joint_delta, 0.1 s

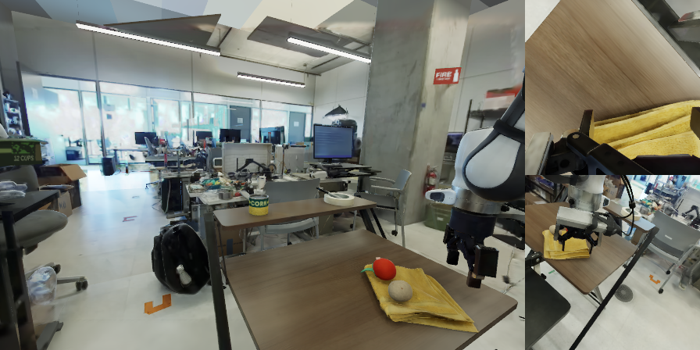R joints -10 33 -3 -131 0 164 -60, 497 -120 59, -1 -2 -100, -74 68 -1, 89. Camera 266 513 372, 90 -39 -17, -39 -92 3

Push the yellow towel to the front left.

R474511521503511511479500
